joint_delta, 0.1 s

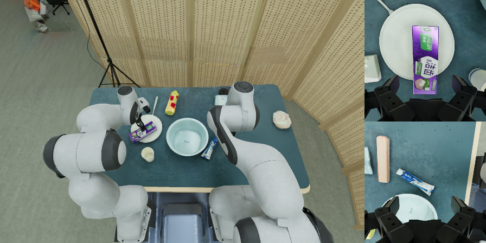R joints 1 -40 0 -154 1 113 46, 332 -240 298, -1 1 -100, -100 0 1, 85. L joints 7 0 -8 -144 1 144 7, 462 243 136, 0 1 -100, -80 -60 0, 85. Camera -132 -30 1188, 50 1 -86, -1 -100 -2

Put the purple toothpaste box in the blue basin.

L497598498508528587472500
